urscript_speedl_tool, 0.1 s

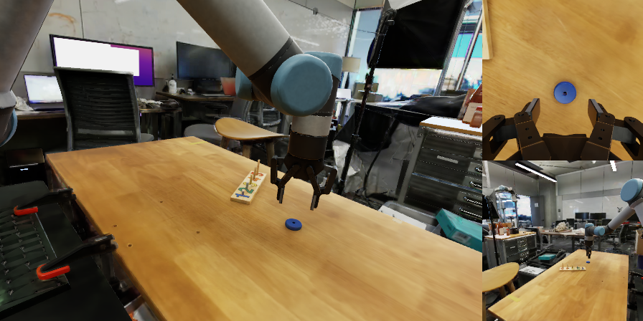R 148 262 523, -1 100 0, 96 1 -27, 60. Camera 330, 3 33 95, 100 -9 0

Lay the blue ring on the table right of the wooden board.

speedl(in_tool([-0.001, -0.005, -0.001, 0.00, 0.00, 0.00]), a=5)
rq_move(74)
